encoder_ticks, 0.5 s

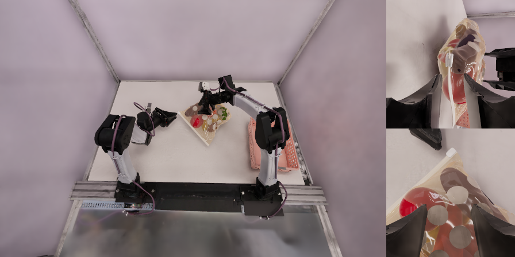R joints 22 119 95 -25 -55 -43, 420 -4 130, 5 90 -44, 100 -6 0, 55. L joints -7 111 33 68 30 -76, 409 148 75, 80 -56 -20, 8 -24 97, 27. Camera -122 16 838, 50 2 -87, 2 -100 -1
2295,3405,3128,1764,1427,1560,55,1964,3314,2422,2820,2386,1183,27

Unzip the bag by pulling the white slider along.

2296,3426,3115,1732,1439,1560,55,1959,3327,2429,2820,2382,1183,26
